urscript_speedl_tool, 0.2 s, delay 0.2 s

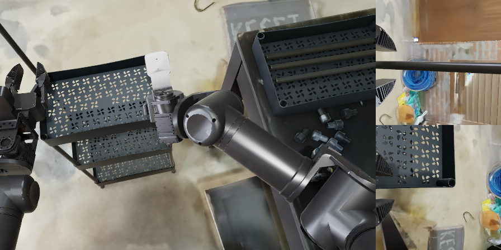R -62 827 386, -12 82 56, 98 0 21, 34. L -386 766 435, -10 20 97, 99 0 11, 42. Camera 1467, 0 94 35, 100 0 0

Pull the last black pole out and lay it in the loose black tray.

speedl(in_tool([0.002, 0.002, 0.000, 0.00, -0.02, -0.01]), a=5) # right
rq_move(255) # right
speedl(in_tool([0.000, 0.000, 0.000, 0.00, 0.03, -0.01]), a=5) # left
rq_move(255) # left
